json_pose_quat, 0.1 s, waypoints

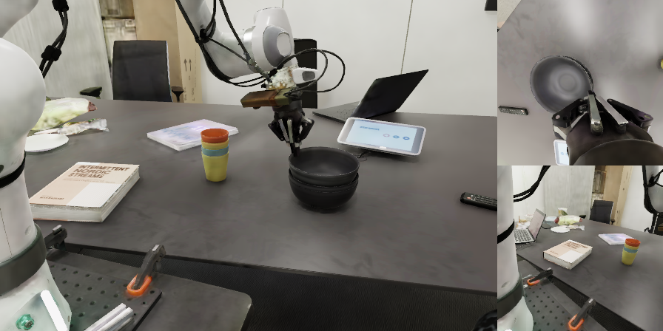R 640 -231 117, 1 -23 -97, 33 92 -21, 3. Camera -239 -417 459, 86 31 -40, 34 -94 0
{"arm": {"position": [0.640, -0.231, 0.117], "rotation": [0.026, 0.166, 0.979, -0.113], "gripper": 0.003}}

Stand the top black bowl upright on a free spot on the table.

{"arm": {"position": [0.625, -0.207, 0.172], "rotation": [0.026, 0.168, 0.979, -0.116], "gripper": 0.000}}
